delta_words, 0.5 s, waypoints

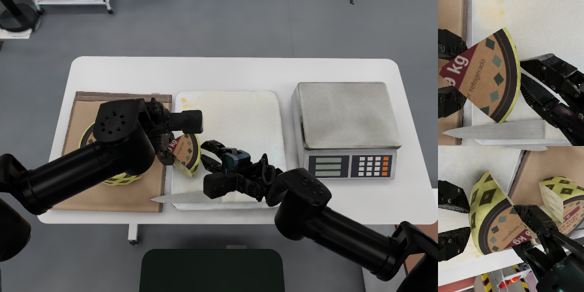R -36 781 294, -62 58 53, 3 -66 75, 23. L -128 782 288, 14 99 -1, 1 -1 -100, 28. Camera 866, 1 93 37, 100 -1 0

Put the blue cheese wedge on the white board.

R right 88 up 8 near 45 tipnear 3 cw 24 tipleft 6 close 1 L right 123 up 2 near 5 cw 29 tipright 1 close 4
